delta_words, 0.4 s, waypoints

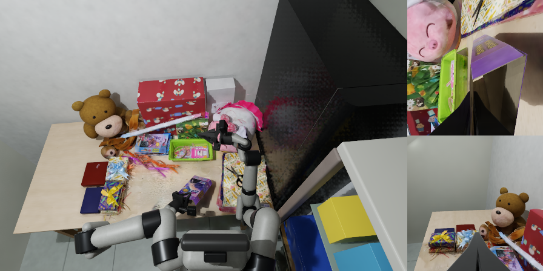R -35 814 541, -99 -6 12, 12 -6 99, 0. L -103 1151 401, 57 44 69, 0 84 -54, 2. Camera 1296, -2 83 55, 100 3 0

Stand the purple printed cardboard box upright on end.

R right 1 away 1 tipaway 0 L left 51 up 31 away 29 tipnear 13 cw 7 tipright 6 close 1
